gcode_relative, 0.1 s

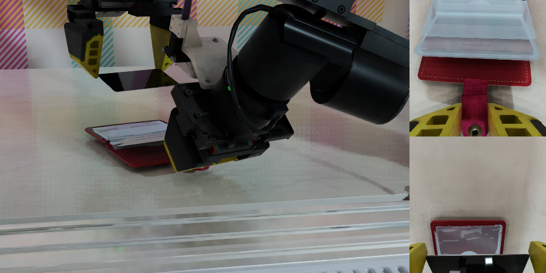R 310 62 79, 7 5 -100, 43 -90 -1, 84. L 136 0 15, 62 33 -71, 43 -90 -4, 20. Camera -373 65 197, 94 -14 -30, -14 -99 0

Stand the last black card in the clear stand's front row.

T1 G91 G1 X-0.5 Y-0.5 Z0.4 A-0.1 B0.2 C0.0 S79.6
T2 G91 G1 X0.0 Y0.0 Z0.0 A0.0 B0.2 C0.0 S40.4
